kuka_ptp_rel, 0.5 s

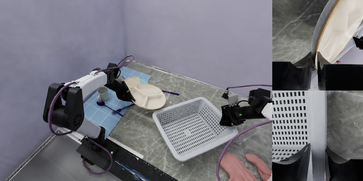R joints 2 107 84 -48 -24 -40, 395 -239 94, 28 42 -86, 74 -67 -9, 26. L joints 12 76 53 -46 34 -42, 270 246 137, 41 -49 -77, 60 -50 63, 8. Camera -120 6 703, 60 33 -73, 48 -88 -1

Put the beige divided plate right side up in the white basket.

R: PTP_REL {A1 6.25, A2 -5.27, A3 -7.44, A4 4.82, A5 3.38, A6 7.82}
R: GRIP(0.0)
L: PTP_REL {A1 0.00, A2 -0.44, A3 0.59, A4 0.24, A5 0.48, A6 0.00}
L: GRIP(0.0)
